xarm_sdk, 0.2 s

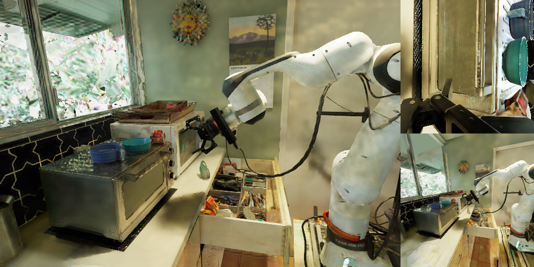R 568 7 288, 78 38 -50, 53 2 85, 88. Camera 205 772 543, 35 -90 -24, -93 -36 -3
arm.set_servo_cartesian([568.1, 7.3, 288.4, 120.3, -10.8, 109.9])
arm.set_gripper_position(845)

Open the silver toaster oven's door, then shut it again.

arm.set_servo_cartesian([571.6, 6.7, 287.3, 120.4, -10.8, 109.8])
arm.set_gripper_position(846)
